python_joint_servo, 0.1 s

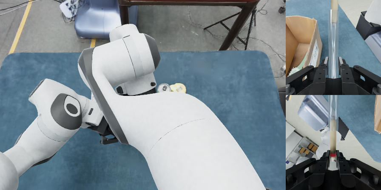R joints 44 22 -21 -96 5 62 -82, 367 -65 283, -74 -34 -58, 64 -63 -44, 12. L joints -30 -2 21 -143 -53 120 90, 392 45 177, -20 -68 -70, -96 29 0, 19. Camera 257 -17 873, 39 0 -92, 3 -100 1
right.servo_j([0.775, 0.378, -0.374, -1.682, 0.087, 1.082, -1.432])
right.gripper.move(0.012)
left.servo_j([-0.525, -0.027, 0.365, -2.502, -0.932, 2.097, 1.568])
left.gripper.move(0.019)

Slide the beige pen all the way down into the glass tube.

right.servo_j([0.772, 0.437, -0.367, -1.628, 0.113, 1.070, -1.416])
right.gripper.move(0.000)
left.gripper.move(0.000)
